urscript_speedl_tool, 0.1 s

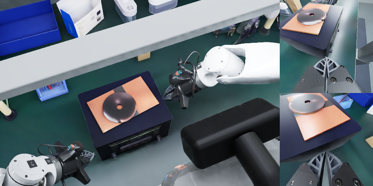R 95 833 447, -62 79 0, -1 0 100, 0. L -150 821 235, 46 77 44, 68 1 -73, 0. Camera 951, 0 87 49, 100 0 0

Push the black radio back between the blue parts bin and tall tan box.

speedl(in_tool([-0.032, -0.059, 0.000, -0.05, 0.00, 0.12]), a=5) # right
rq_move(255) # right
speedl(in_tool([-0.008, 0.020, 0.021, 0.02, -0.03, -0.12]), a=5) # left
rq_move(254) # left
